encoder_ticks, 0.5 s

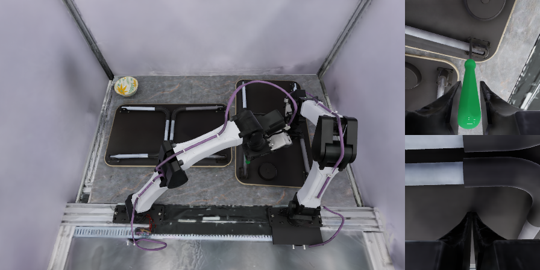R joints -4 113 75 -48 0 1, 339 -328 23, 8 1 -100, -7 -100 -1, 0. L joints -66 131 137 -77 3 12, 197 -133 169, 7 -33 -94, -98 -21 0, 22. Camera -134 17 944, 47 4 -88, 2 -100 -3
1999,3333,2903,1503,2048,2054,0,1302,3543,3612,1175,2087,2184,22

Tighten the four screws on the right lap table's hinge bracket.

2000,3355,2883,1537,2050,2054,0,1296,3584,3669,1117,2136,2501,0
